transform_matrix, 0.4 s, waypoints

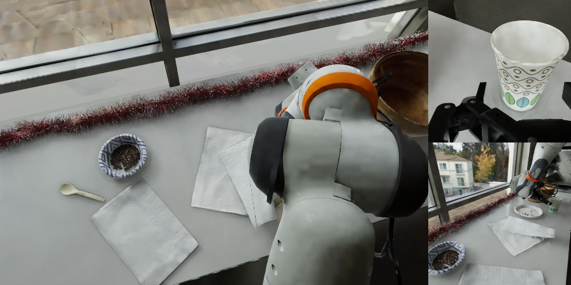R 460 -401 77, -60 -67 -43, -74 67 -1, 87. Camera 144 92 826, 45 -2 -89, -5 -100 1
matrix: -0.297 -0.741 -0.602 0.460 -0.315 0.671 -0.671 -0.401 0.901 -0.009 -0.433 0.077; gripper: 0.087

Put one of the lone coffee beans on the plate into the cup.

matrix: -0.493 -0.718 -0.491 0.489 -0.501 0.696 -0.515 -0.363 0.712 -0.008 -0.702 0.107; gripper: 0.033
